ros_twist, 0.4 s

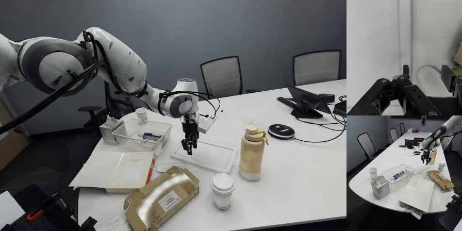R 683 -206 111, -4 -2 -100, -100 0 4, 49. Camera 118 -520 653, 72 51 -47, 52 -85 -12

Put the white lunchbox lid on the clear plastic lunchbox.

twist: {linear: {x: 0.001, y: -0.013, z: -0.060}, angular: {x: 0.00, y: 0.01, z: 0.01}}
gripper: {position: 0.049}
